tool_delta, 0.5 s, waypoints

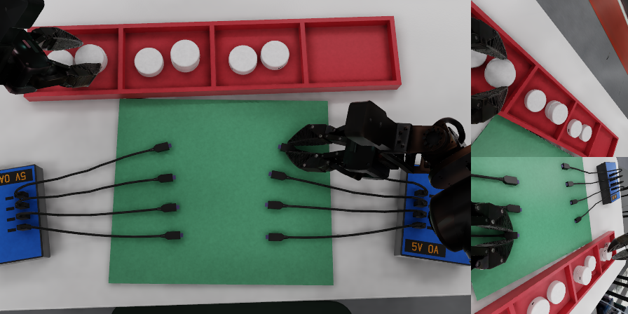R 105 825 196, -72 68 17, 24 0 97, 12. L -241 797 348, 47 79 39, 64 0 -76, 46. Camera 842, 1 98 21, 100 -1 0

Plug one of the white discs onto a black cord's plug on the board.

R513500477500500499488 L516556493500500500489
